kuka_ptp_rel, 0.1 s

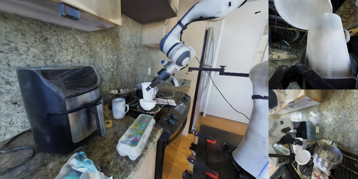R joints 13 -5 -31 -145 87 156 -116, 531 -122 200, 67 26 -70, -34 94 2, 77. Camera 218 524 385, 53 -81 -26, -84 -55 1

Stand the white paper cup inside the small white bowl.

PTP_REL {A1 -0.10, A2 0.62, A3 -0.09, A4 0.43, A5 0.68, A6 -0.02, A7 -0.23}
GRIP(76.6)
